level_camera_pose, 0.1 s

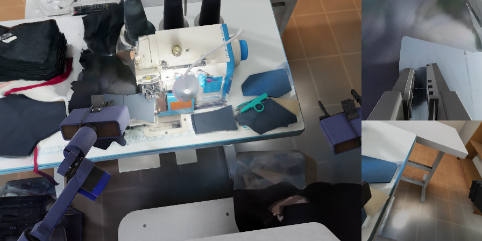R 422 860 418, -12 39 91, 93 -28 24, 82. L -197 882 416, 12 63 77, 98 -19 -1, 8. Camera 998, 0 92 38, 100 0 0
R605715355488539591593472524082 L451721354512563577598481499008

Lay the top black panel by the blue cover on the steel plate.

R605715354488539591593472524082 L451721354512563577598481499000
